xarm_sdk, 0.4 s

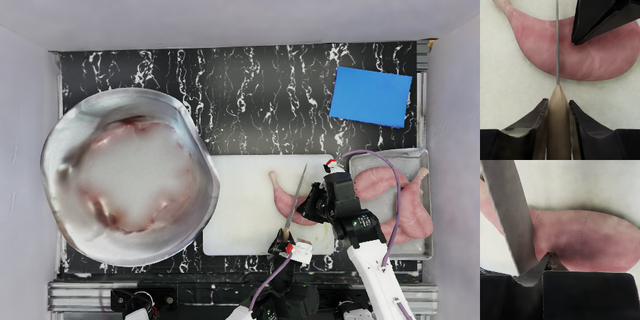R 301 -174 57, 9 30 -95, -30 -90 -31, 0. L 226 -125 65, 80 -24 -56, -30 -95 -3, 20. Camera 455 0 852, -2 1 -100, 0 -100 -1
right.set_servo_cartesian([300.6, -173.6, 56.6, -161.7, 0.6, -18.4])
right.set_gripper_position(0)
left.set_servo_cartesian([226.0, -124.8, 64.7, -177.3, -56.2, -19.8])
left.set_gripper_position(192)

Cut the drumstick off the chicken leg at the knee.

right.set_servo_cartesian([294.6, -176.6, 47.7, -163.2, 1.0, -17.9])
left.set_servo_cartesian([231.5, -122.4, 43.7, -178.7, -54.7, -19.3])
left.set_gripper_position(0)
